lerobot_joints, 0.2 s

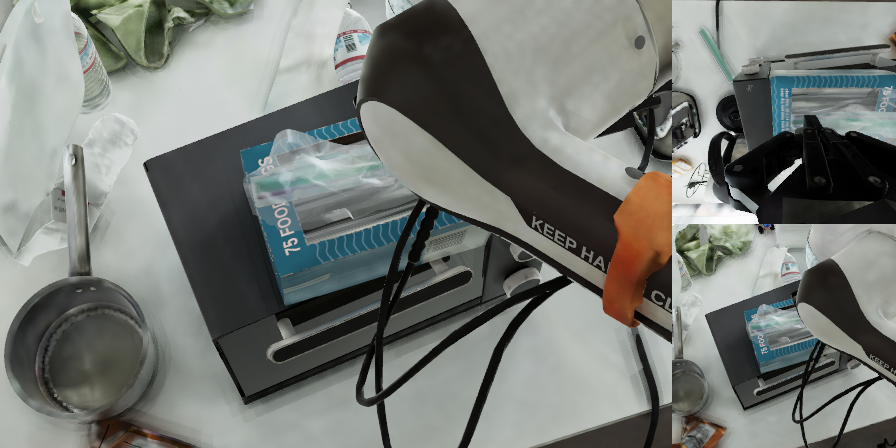R joints 9 0 14 -103 -1 104 22, 524 218 367, 0 0 -100, -4 100 0, 3. Camera 224 365 996, 37 -8 -93, -26 -96 -2
{"j1.pos": 9.4, "j2.pos": -0.5, "j3.pos": 13.6, "j4.pos": -103.2, "j5.pos": -1.2, "j6.pos": 104.0, "j7.pos": 22.4, "grip.pos": 3}

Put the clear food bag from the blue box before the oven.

{"j1.pos": 9.4, "j2.pos": -0.6, "j3.pos": 13.5, "j4.pos": -103.2, "j5.pos": -1.1, "j6.pos": 104.1, "j7.pos": 22.4, "grip.pos": 0}
